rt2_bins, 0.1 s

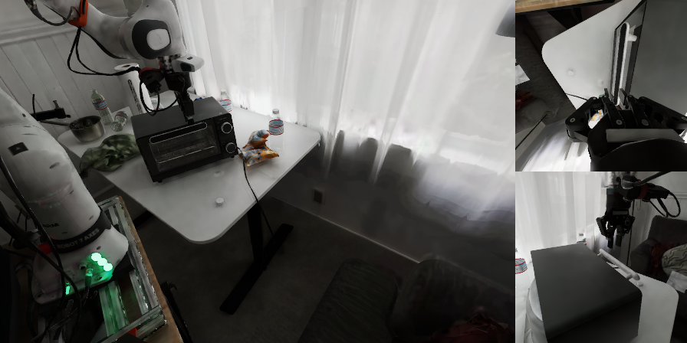R 387 205 246, 0 0 -100, 12 99 0, 31. Camera 145 -581 632, 42 66 -63, 81 -58 -6

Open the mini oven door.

0 128 129 126 128 128 128 167
